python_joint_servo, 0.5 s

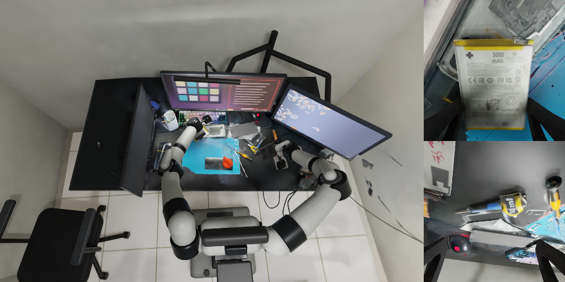R joints -89 50 -117 -87 -83 -12 3, 426 -256 101, 43 20 -88, -42 91 0, 89. L joints -53 11 -51 -52 1 54 -54, 560 123 34, 4 -13 -99, -83 -55 4, 64. Camera 15 57 1248, 38 -1 -93, -5 -100 -1
right.servo_j([-1.553, 0.877, -2.046, -1.513, -1.448, -0.202, 0.045])
right.gripper.move(0.089)
left.servo_j([-0.917, 0.186, -0.894, -0.914, 0.022, 0.935, -0.944])
left.gripper.move(0.064)

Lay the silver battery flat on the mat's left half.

right.gripper.move(0.090)
left.servo_j([-0.931, 0.185, -0.896, -0.912, 0.022, 0.944, -0.960])
left.gripper.move(0.049)
